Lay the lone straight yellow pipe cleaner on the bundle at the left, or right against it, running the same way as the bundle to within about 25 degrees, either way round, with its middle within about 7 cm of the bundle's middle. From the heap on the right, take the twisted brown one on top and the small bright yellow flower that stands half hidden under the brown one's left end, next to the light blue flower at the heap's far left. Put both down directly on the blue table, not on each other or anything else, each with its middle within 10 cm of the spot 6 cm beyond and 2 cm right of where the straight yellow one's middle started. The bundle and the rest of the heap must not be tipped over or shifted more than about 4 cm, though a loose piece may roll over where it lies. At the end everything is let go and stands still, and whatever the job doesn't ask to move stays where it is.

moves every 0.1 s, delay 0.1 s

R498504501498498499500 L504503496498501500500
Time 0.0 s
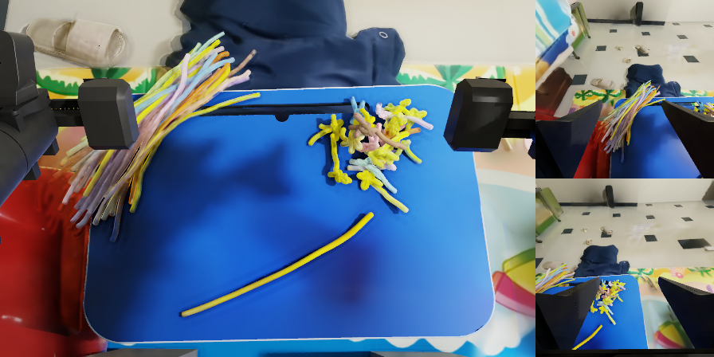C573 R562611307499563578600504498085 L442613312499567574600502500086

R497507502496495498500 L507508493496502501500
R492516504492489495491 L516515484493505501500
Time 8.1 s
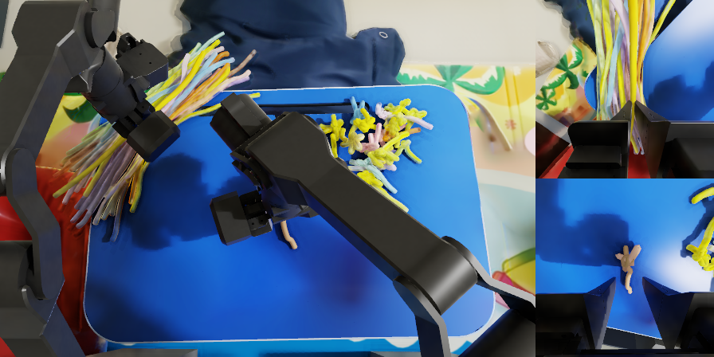C573 R503668286496600496594505533038 L445668322503600498570497429002

R512466515502512499500 L501500500500500500519
R518478525504523497500 L500499500500499500519
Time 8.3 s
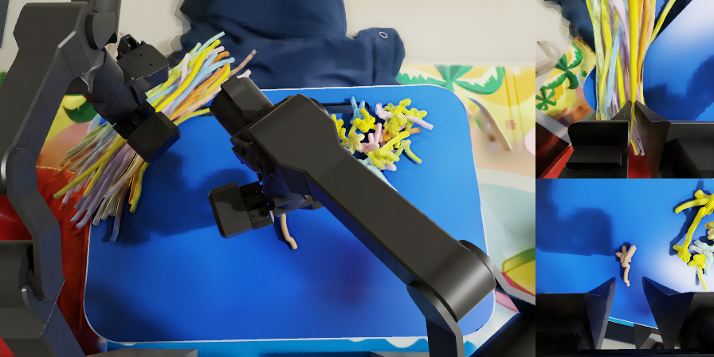C573 R504660287496600496595505531038 L445669322503600498570497429003

R524492534505531495500 L500492500501500500517
R527498537506533495500 L500485501
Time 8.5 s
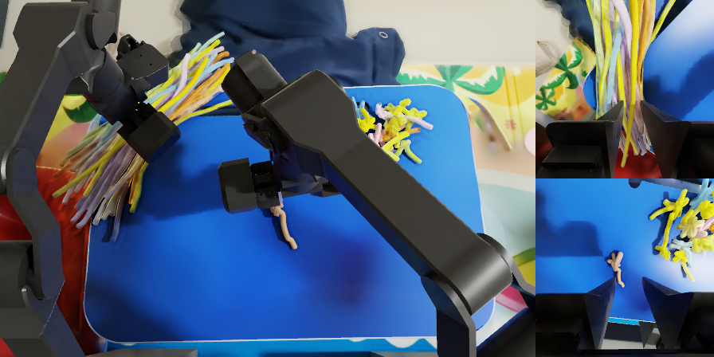C573 R508657292499600499599501513038 L445668322503600498570497429023

R529501537505534495500 L493470500500500500508
R528501539506534495500 L486459499500500500508
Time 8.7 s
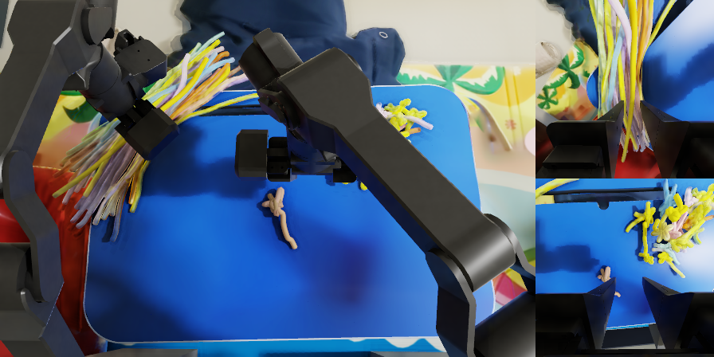C573 R513657299504600503599497490038 L445665323503600499570497429024

R528501539506534495500 L471462498500500500521
R528501538506534495500 L461469498500500500515
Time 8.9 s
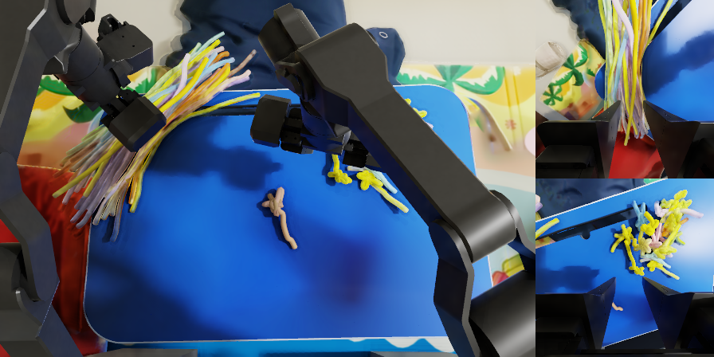C573 R519657307509599506594493467038 L441656322503600499570497429035

R525500534505530496500 L467480499500499500512
R522500529504526496500 L480488499501500500500
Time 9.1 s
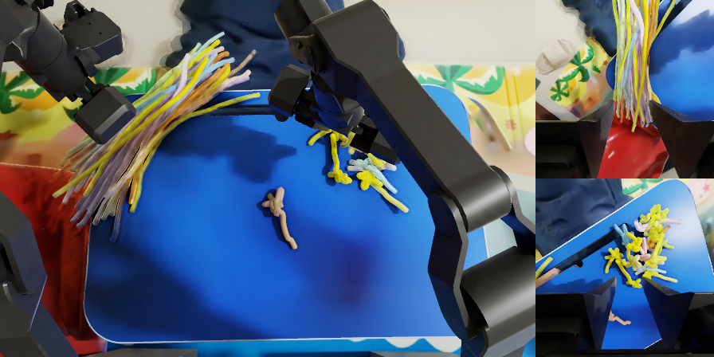C573 R523658312513599507587492451038 L435652323503600499571497429049

R515500519502517497500 L493495500
R508500512502510498500 L497499500
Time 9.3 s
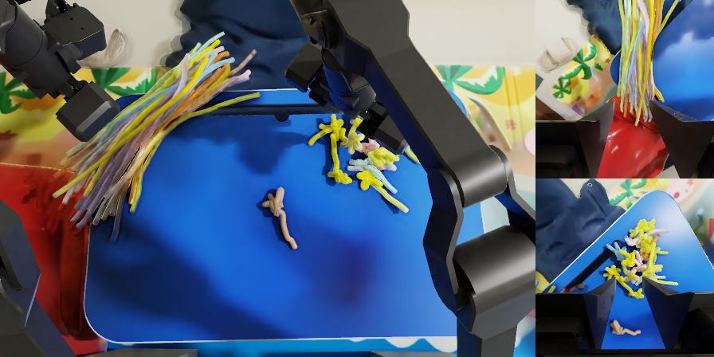C573 R528658319519598506574490433038 L430649323503600499571497429050

R502500505501505500500
hold
